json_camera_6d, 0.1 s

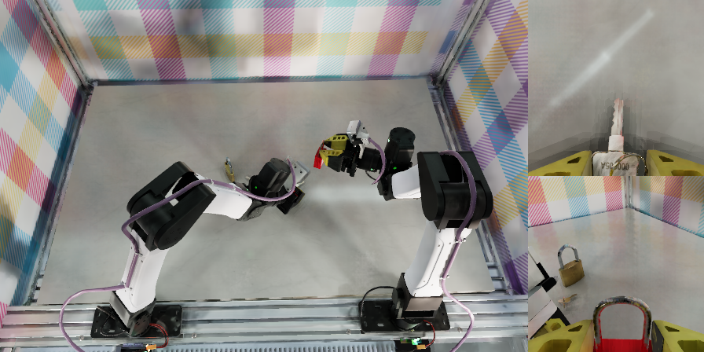R 160 -71 995, -92 -27 27, 38 -75 54, 29. L 82 35 1068, 54 -10 84, 69 63 -37, 26. Camera 948, 0 -51 -86
{"right": {"position": [0.160, -0.071, 0.995], "rotation": [-0.055, -0.597, -0.800, 0.378, -0.754, 0.537], "gripper": 0.029}, "left": {"position": [0.082, 0.035, 1.068], "rotation": [0.488, -0.774, -0.404, 0.688, 0.625, -0.367], "gripper": 0.026}}

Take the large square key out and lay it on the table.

{"right": {"position": [0.158, -0.067, 0.995], "rotation": [-0.055, -0.541, -0.839, 0.352, -0.797, 0.491], "gripper": 0.000}, "left": {"position": [0.084, 0.035, 1.067], "rotation": [0.486, -0.773, -0.408, 0.683, 0.627, -0.374], "gripper": 0.015}}
